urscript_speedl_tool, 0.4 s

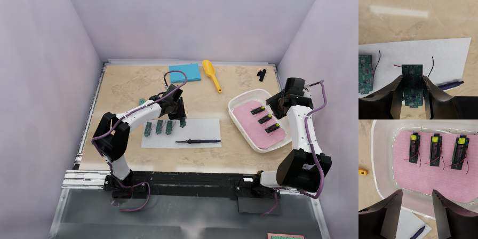R 417 790 482, 27 82 51, 50 34 -80, 47. L -4 880 494, 33 85 42, 93 -37 3, 28. Camera 977, -2 88 48, 100 2 0

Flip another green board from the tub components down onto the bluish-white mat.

speedl(in_tool([-0.016, 0.017, 0.171, -0.10, 0.05, -0.01]), a=5) # right
rq_move(117) # right
speedl(in_tool([-0.006, 0.013, 0.069, 0.35, -0.10, 0.41]), a=5) # left
rq_move(226) # left
